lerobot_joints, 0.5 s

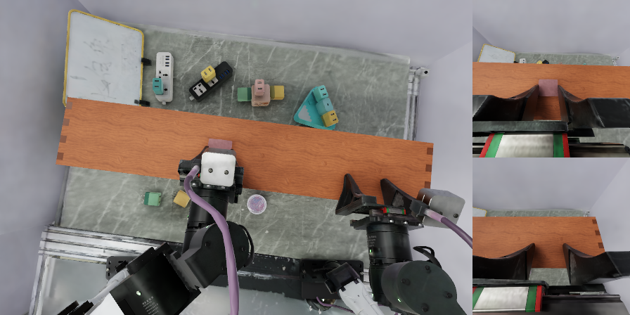R joints 30 61 83 -45 32 13, 292 -237 387, 94 -9 -34, -9 -100 0, 66. L joints -54 92 107 -42 -44 -21, 338 37 388, 94 -8 -34, -9 -100 1, 44. Camera 298 8 853, 7 -1 -100, 2 -100 1
{"right_j1.pos": 29.6, "right_j2.pos": 61.4, "right_j3.pos": 82.5, "right_j4.pos": -45.3, "right_j5.pos": 32.2, "right_j6.pos": 13.4, "right_grip.pos": 71, "left_j1.pos": -53.7, "left_j2.pos": 92.1, "left_j3.pos": 106.6, "left_j4.pos": -42.5, "left_j5.pos": -44.5, "left_j6.pos": -20.8, "left_grip.pos": 48}

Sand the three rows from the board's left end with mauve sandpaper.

{"right_j1.pos": 29.5, "right_j2.pos": 62.3, "right_j3.pos": 81.6, "right_j4.pos": -51.0, "right_j5.pos": 31.5, "right_j6.pos": 13.2, "right_grip.pos": 72, "left_j1.pos": -54.7, "left_j2.pos": 96.3, "left_j3.pos": 109.1, "left_j4.pos": -50.0, "left_j5.pos": -45.8, "left_j6.pos": -20.4, "left_grip.pos": 31}
